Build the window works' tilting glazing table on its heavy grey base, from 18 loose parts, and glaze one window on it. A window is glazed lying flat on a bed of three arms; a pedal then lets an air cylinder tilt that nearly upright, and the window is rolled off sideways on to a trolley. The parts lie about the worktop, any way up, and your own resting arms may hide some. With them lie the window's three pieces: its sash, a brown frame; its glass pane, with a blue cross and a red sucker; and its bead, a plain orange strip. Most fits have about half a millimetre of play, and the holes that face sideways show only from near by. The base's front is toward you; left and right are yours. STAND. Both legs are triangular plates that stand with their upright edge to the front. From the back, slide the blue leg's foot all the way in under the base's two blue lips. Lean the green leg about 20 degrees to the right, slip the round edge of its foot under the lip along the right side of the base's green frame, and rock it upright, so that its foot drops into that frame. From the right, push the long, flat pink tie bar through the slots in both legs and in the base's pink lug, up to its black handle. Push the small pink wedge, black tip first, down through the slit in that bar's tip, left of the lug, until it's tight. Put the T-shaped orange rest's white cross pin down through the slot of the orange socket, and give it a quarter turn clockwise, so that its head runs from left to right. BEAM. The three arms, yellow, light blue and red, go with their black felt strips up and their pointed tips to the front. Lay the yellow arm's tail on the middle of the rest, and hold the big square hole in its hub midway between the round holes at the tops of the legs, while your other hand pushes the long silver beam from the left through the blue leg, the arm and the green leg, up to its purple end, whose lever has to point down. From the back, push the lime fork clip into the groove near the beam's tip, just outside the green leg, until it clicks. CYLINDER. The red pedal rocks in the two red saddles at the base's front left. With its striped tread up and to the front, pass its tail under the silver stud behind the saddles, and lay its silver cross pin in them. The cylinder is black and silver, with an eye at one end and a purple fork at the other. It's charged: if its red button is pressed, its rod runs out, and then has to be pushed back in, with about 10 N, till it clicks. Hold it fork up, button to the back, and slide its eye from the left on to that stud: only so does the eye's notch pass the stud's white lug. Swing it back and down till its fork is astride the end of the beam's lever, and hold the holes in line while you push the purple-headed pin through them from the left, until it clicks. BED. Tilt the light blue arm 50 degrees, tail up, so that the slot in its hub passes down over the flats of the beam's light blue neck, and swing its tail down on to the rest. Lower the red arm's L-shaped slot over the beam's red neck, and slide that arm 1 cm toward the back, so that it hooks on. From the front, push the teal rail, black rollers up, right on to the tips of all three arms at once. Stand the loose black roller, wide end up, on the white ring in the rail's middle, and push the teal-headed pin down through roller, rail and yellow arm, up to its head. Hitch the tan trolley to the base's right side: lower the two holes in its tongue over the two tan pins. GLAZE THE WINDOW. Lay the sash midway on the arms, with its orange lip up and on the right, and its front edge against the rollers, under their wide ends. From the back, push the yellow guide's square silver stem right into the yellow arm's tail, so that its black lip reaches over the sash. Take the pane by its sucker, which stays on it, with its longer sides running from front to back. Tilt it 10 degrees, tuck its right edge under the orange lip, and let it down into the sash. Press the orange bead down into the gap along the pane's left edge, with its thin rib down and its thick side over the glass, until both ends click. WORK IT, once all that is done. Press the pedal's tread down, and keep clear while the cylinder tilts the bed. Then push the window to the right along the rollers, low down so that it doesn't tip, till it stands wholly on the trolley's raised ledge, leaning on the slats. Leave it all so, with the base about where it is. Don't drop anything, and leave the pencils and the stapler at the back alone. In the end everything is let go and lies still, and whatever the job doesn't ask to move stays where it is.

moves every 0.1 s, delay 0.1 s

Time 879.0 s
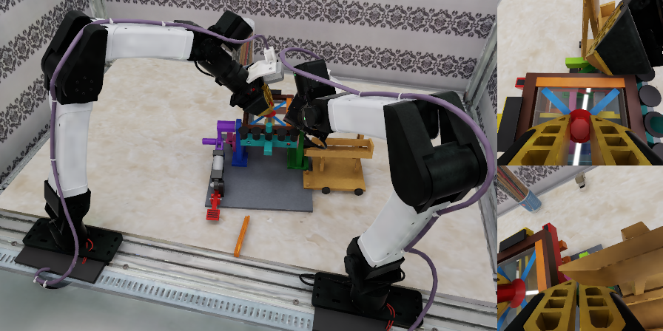C543 R525650452499564577587538469000 L505646455570572497493503400016

R501497502 L498503499
R501497502 L499503499
R501497502 L499503499
R501497502 L499503499
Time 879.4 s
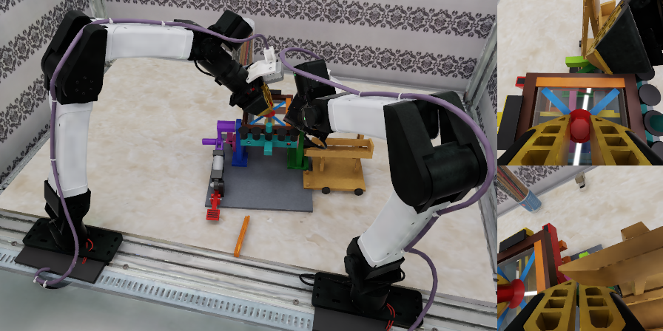C543 R525650452499564577587538469000 L505646455569572497493502400016

R500497502 L499503499
R500497502 L500503499
R500497502 L500503499
R500497502 L499503499
R499497501 L499503500
R500494501 L501503499
R501491501 L502502498
R501490501 L502502498
R500488500 L503502499
R501486500 L505502500
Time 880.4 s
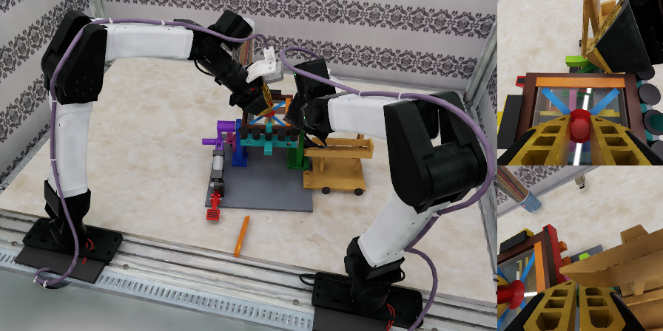C543 R525649452500564577587538469000 L505646455569572497493502400016

R502485499 L505502500
R503484498500499500500 L506503500
R503486498 L506503500
R502488498 L506503500
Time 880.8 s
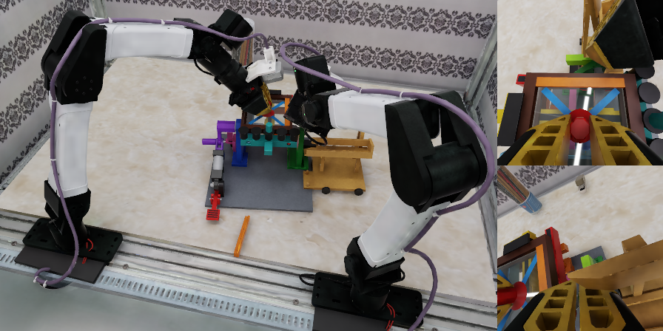C543 R526648452500565576588537469000 L505646455568573497494502400016

R501489498 L506503500
R500488498 L506503500
R500488498 L506503500
R500488499 L506503500
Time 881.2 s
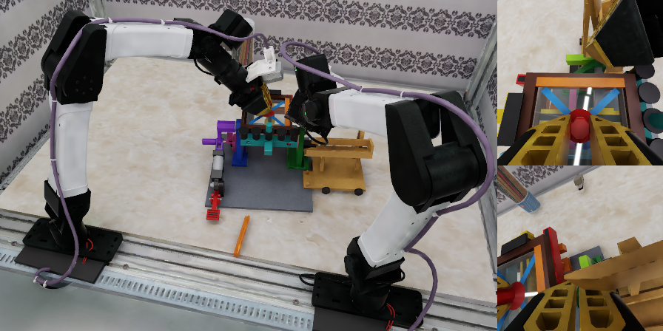C543 R526648452501565576588536468000 L505646455568573497494502400016

R499489499 L506503500
R498493500 L506502500
R498498499 L505502500
R498501499 L505502500
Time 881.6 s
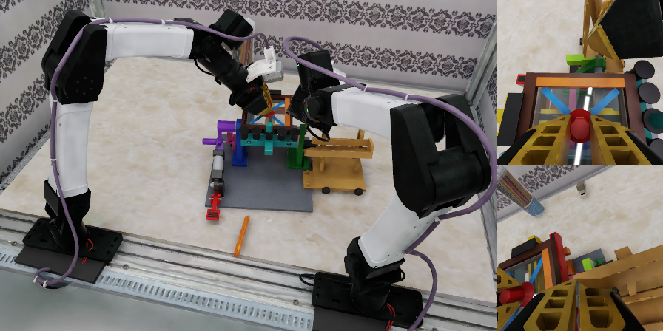C543 R526645452500564577588537470000 L505646455568573497494502400016

L505502500
L505502500
L504502500
L504502500
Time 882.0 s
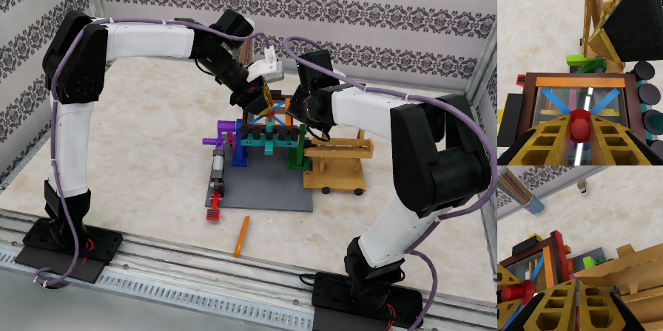C543 R526645451499564577588537470000 L505646455568573497495501400016

L504502500
L504502500
L504502500
L504502500
L504502500
L504502500
L504502500
L504502500
L504502500
L503502500
L503502500
L503502500
L505501500
L506501500
L507500499500500499490
L507500499
L506500499
L505499499
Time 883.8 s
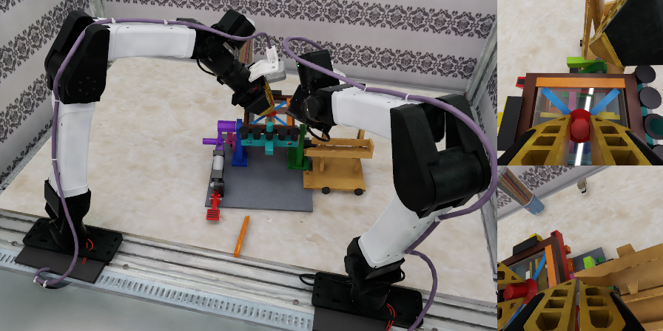C543 R526645451499564577588537470000 L506646455568573497495501400016

L503499499
L503500499
L503500499
L503499499
L503500499
L503500499
L503500499
L503500499
L503500499
L503500500
L503500500
L503500500
L502500500
L502500500
R495494493499500500522 L502500499501501499525
R489489486499500500522 L502499499501501498525
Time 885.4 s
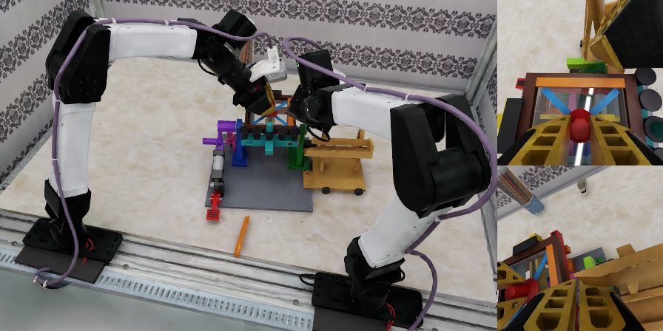C543 R526645451499564577588537470007 L506646455568574497495501400019

R485484474496501499515 L503498500501501498520
R483482465494502498500 L500495504
R488485465493503497500 L499495504
R490493461490504497500 L498495504
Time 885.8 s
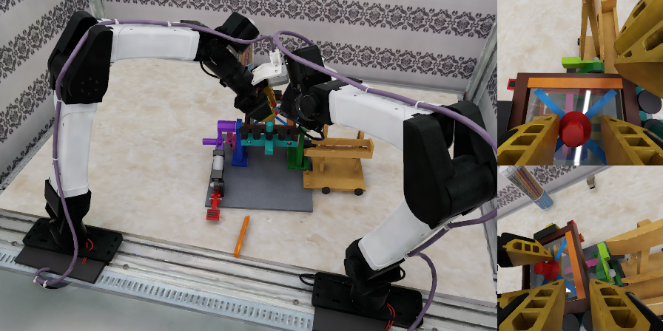C543 R518638444495564576588538473021 L507647454567574496494500400039

R490499459487504496500 L497495504500499499500
R487501456486504496500 L496496504
R495502468489504497500 L496496505
R493505471489505497500 L496495505
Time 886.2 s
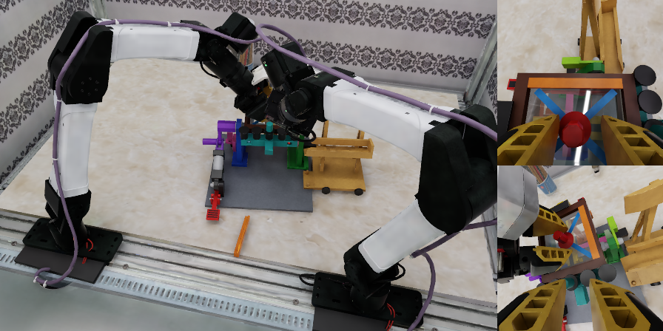C543 R509636433494571570589535472021 L507647454567574497494500400039

R487506471489504498500 L496495505
R476505468489503499500 L496495504
R473514470487502497500 L497495504
R476524472485502494500 L497495505
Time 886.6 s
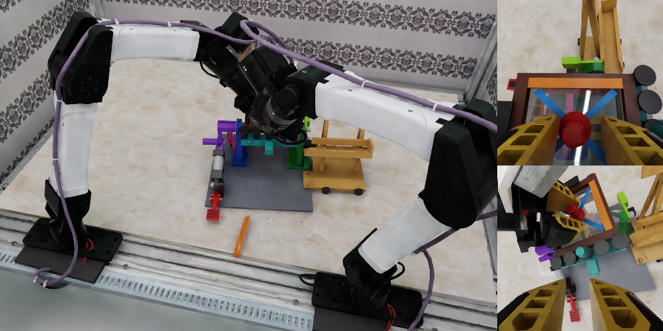C543 R500634425490575565588537471021 L507647454567574497494500400039

R478528473485502493500 L497495503
R480531474486502492500 L494491503
R480532474486501492500 L491487503
R480535475486501491500 L488483503
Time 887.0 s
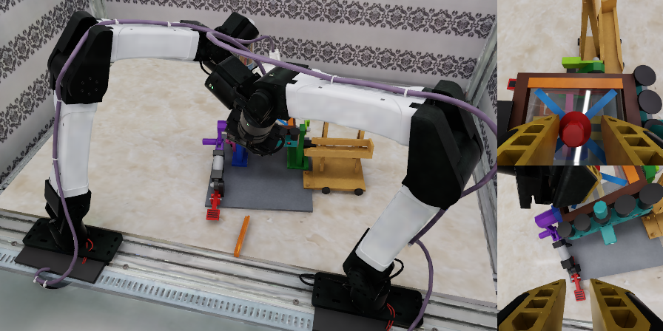C543 R490642418491583555590530469021 L507647454567574496495499400039

R484539474485500490500 L485479502
R488542472484499489500 L483475501
R491544471484498489500 L482471500
R497546471484498488500 L484468500503500497500
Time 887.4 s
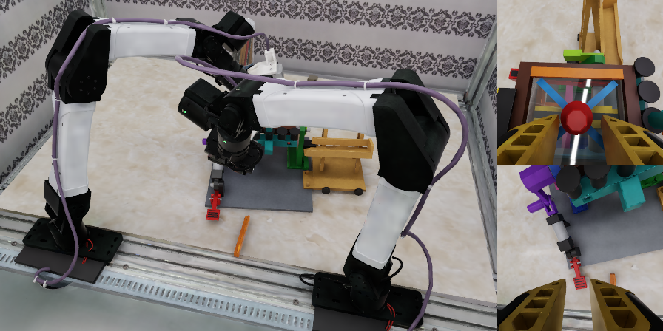C543 R482652412495589546593522469021 L502647454565576494496496400039

R502548470484498487500 L488465500503500495500
R508540475487499488500 L493465501504500494500
R515539476488498488500 L495460500503497491500
R520540477488497488500 L496456499501494489500
